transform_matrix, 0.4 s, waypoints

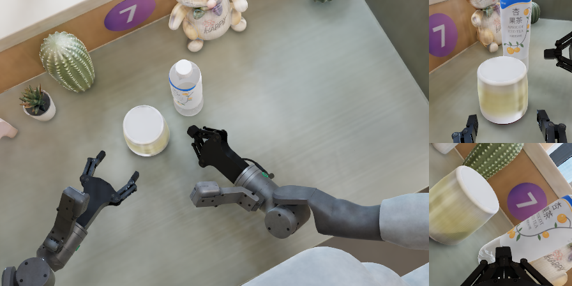R 420 -41 84, 94 33 -12, 30 -58 76, 0. L 421 122 79, 52 -83 -21, -85 -53 0, 72. Camera 146 47 1149, 21 -11 -97, -45 -89 0
right matrix: -0.177 0.300 0.937 0.420 0.747 -0.578 0.327 -0.041 0.640 0.758 -0.122 0.084; gripper: 0.000
left matrix: 0.112 -0.848 0.518 0.421 -0.173 -0.530 -0.830 0.122 0.978 0.004 -0.206 0.079; gripper: 0.072

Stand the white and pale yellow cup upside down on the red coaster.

done
